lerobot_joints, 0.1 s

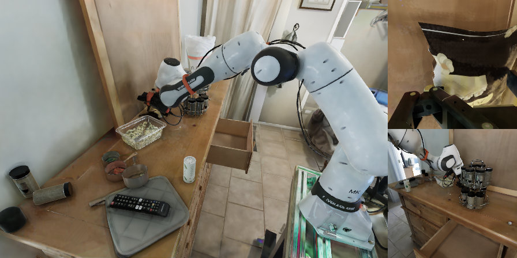R joints -9 49 2 -77 -11 152 82, 840 -117 22, 43 -12 -90, 90 20 40, 78. Camera 238 597 515, 38 -76 -54, -88 -48 5
{"j1.pos": -8.7, "j2.pos": 49.4, "j3.pos": 1.5, "j4.pos": -77.4, "j5.pos": -10.9, "j6.pos": 152.1, "j7.pos": 81.5, "grip.pos": 89}

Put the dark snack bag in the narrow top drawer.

{"j1.pos": -8.0, "j2.pos": 49.5, "j3.pos": 0.6, "j4.pos": -77.4, "j5.pos": -11.3, "j6.pos": 152.5, "j7.pos": 83.2, "grip.pos": 62}
